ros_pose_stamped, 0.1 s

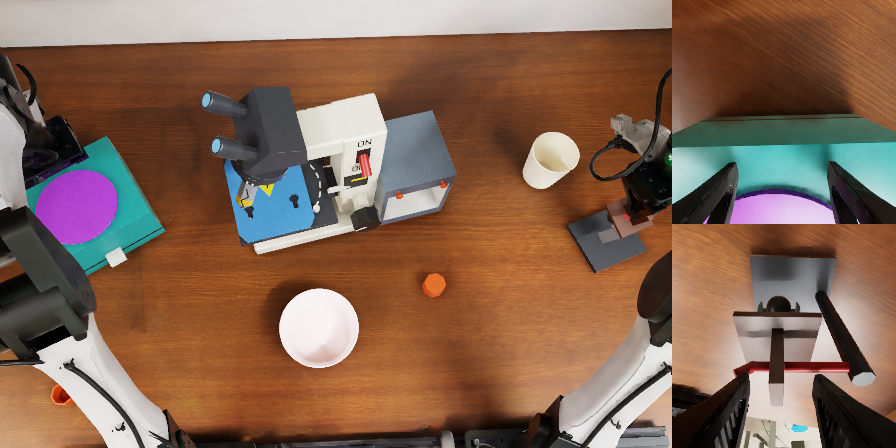R 324 -423 158, -17 -8 -98, 34 -94 1, 42. L 449 453 103, 22 11 -97, 50 -87 1, 58. Camera 24 44 888, 37 -3 -93, -4 -100 1
right_pose: {position: {x: 0.3239, y: -0.4235, z: 0.1583}, orientation: {x: 0.980, y: 0.173, z: -0.091, w: 0.023}}
right_gripper: {position: 0.0419}
left_pose: {position: {x: 0.4495, y: 0.4528, z: 0.1027}, orientation: {x: -0.959, y: -0.256, z: -0.120, w: 0.027}}
left_gripper: {position: 0.0578}

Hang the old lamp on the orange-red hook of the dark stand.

right_pose: {position: {x: 0.3271, y: -0.4198, z: 0.1777}, orientation: {x: 0.983, y: 0.174, z: -0.055, w: 0.015}}
right_gripper: {position: 0.0427}
left_pose: {position: {x: 0.4427, y: 0.4565, z: 0.0993}, orientation: {x: -0.958, y: -0.263, z: -0.108, w: 0.028}}
left_gripper: {position: 0.0579}
